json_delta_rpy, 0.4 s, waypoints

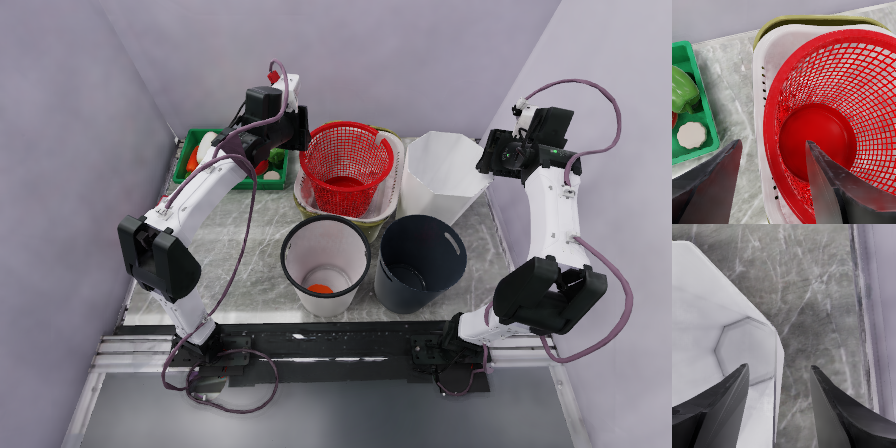R 399 -403 281, 77 -4 -64, -11 -99 -7, 50. L 476 83 306, 82 -35 -45, -32 -94 14, 53. Camera -124 6 864, 51 -2 -86, -1 -100 2

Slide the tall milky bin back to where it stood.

{"right": {"position": {"x": -0.2, "y": 0.8, "z": -1.9}, "rotation": {"roll": 0.2, "pitch": 0.3, "yaw": -0.4}, "grip": 0.55}, "left": {"position": {"x": -0.1, "y": -0.1, "z": -0.1}, "grip": 0.60}}
